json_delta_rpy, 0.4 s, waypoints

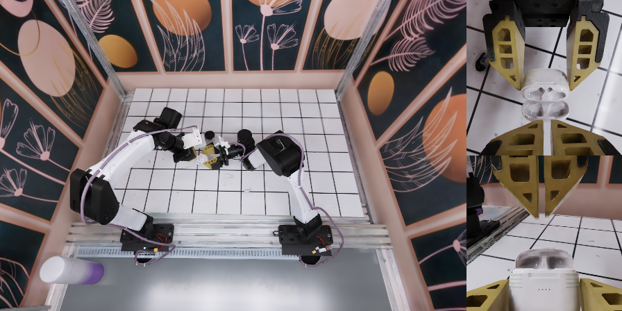R 281 87 104, -28 96 0, 96 28 -1, 45. L 269 125 154, 13 -46 -88, -96 -28 1, 0. Camera -186 -53 947, 49 2 -87, 1 -100 -2

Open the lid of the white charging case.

{"right": {"position": {"x": -6.4, "y": -58.8, "z": 2.8}, "rotation": {"roll": -3.9, "pitch": -0.8, "yaw": -5.2}, "grip": 0.33}, "left": {"position": {"x": 0.9, "y": -1.2, "z": -1.8}, "rotation": {"roll": -0.1, "pitch": 0.0, "yaw": -0.1}}}
